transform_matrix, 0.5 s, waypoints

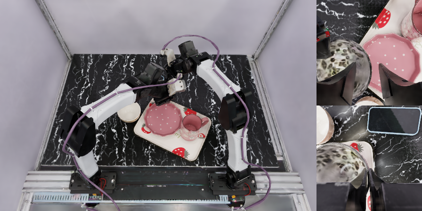R 437 -24 159, 21 67 -71, 85 -49 -21, 4. L 337 -23 177, 27 -67 -69, -96 -16 -22, 40. Camera -162 18 959, 50 0 -86, 1 -100 0
right matrix: 0.485 0.848 0.214 0.437 0.557 -0.488 0.672 -0.024 0.674 -0.206 -0.709 0.159; gripper: 0.004
left matrix: -0.033 -0.963 0.268 0.337 -0.721 -0.163 -0.674 -0.023 0.693 -0.215 -0.689 0.177; gripper: 0.040

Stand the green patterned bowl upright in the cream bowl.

right gripper: 0.000
left matrix: -0.019 -0.962 0.271 0.337 -0.739 -0.169 -0.652 -0.021 0.673 -0.213 -0.708 0.158
